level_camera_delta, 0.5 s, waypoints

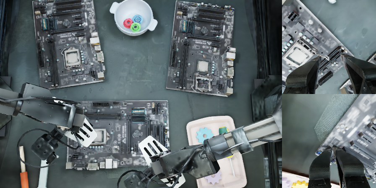R 80 849 -38, -3 100 -1, -60 -1 80, 0. L -166 809 68, -14 99 1, -76 -11 64, 36. Camera 865, 3 98 19, 100 -3 0

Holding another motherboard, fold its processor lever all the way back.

R503507501501500497500 L481525509498525483498
